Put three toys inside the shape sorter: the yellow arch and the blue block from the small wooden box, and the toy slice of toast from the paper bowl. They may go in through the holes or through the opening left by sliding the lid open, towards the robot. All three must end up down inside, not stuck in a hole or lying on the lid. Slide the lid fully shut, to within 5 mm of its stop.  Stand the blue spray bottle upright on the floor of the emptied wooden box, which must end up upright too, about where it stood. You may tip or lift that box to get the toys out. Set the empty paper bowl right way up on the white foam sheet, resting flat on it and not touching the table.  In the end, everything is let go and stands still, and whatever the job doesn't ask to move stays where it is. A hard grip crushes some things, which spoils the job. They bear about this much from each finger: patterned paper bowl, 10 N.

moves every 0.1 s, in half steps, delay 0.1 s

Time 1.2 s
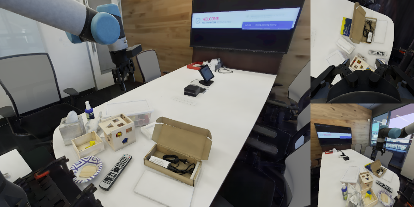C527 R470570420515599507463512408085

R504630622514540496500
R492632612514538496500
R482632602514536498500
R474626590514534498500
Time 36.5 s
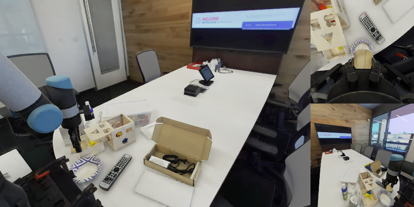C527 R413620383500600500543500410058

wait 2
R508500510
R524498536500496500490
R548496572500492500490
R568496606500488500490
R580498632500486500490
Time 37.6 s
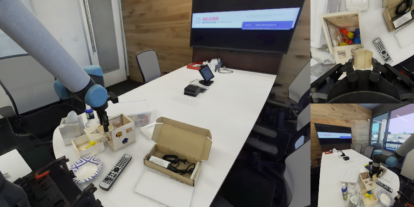C527 R437621427500600500556500417058

R548518626500486500490
R534516598500488500490
R520512562498492500490
R506508528
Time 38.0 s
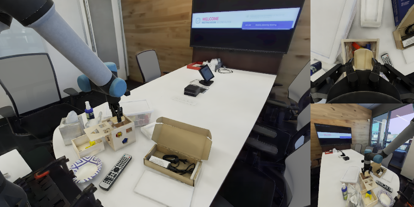C527 R443623443500600500561500421058

R500504506
hold
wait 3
R498508500
R498514502
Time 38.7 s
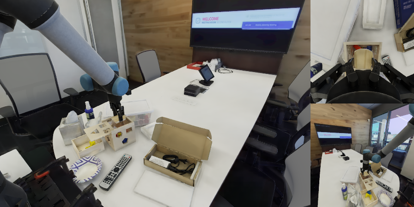C527 R443623444500600500562499421058

R498524502
R498530502
R498534500
R498534500
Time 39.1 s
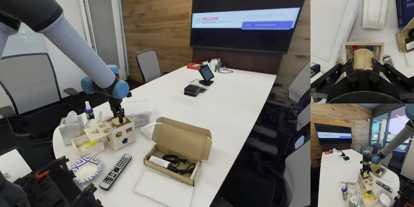C527 R443628444500600500562499421058

R498526498
R498518498
R498512498
R498510498500500500514
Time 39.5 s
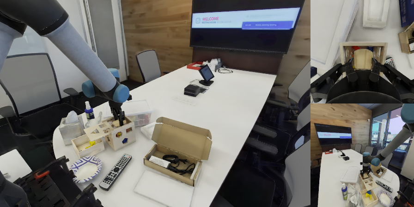C527 R443632444500600500562499421058

R498506498500500500508
R498502498500500500508
R498498498
R498460498
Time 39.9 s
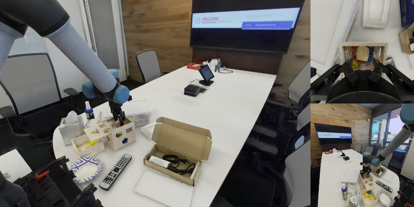C527 R443632444500600500562499421066

R498422500
R500408500502500500460
R502420502502500500460
R502452502502500500460
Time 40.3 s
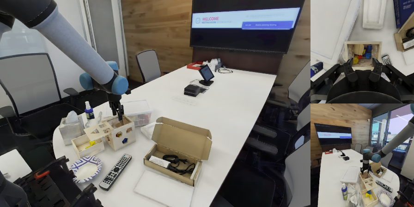C527 R443618444500600500562500421043

R502476502500500500472
R502496502500500500486
R502496502
R502496502
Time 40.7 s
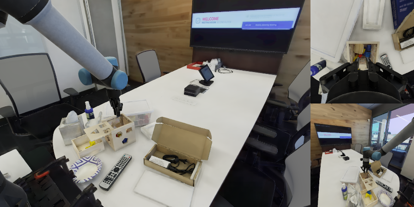C527 R443617444500600499562500421022

R502496502
R502496502
hold
R498498502
R494500500500506500500
R486502500500510500500
R476504498500516500500
R466508496500520498500
